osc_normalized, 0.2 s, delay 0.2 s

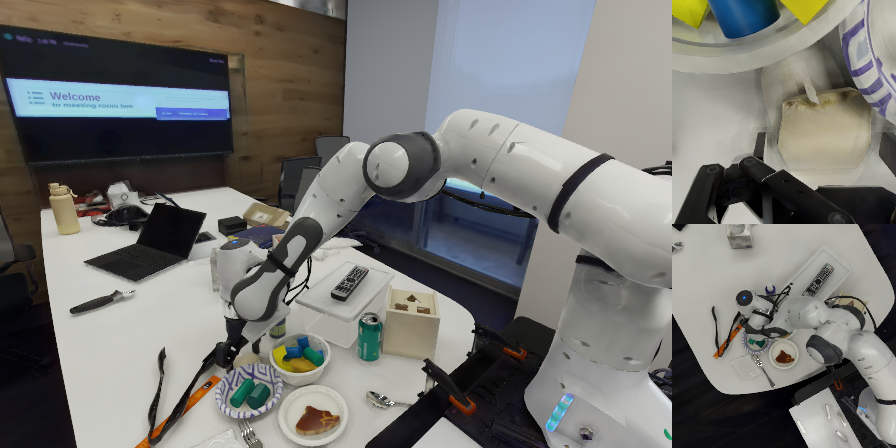R 633 280 4, 0 0 -100, -32 95 0, 88. Camera -34 567 641, 71 -63 -33, -66 -75 3

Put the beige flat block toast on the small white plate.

[0.002, 0.000, -0.001, -0.001, 0.004, 0.003, -0.09]
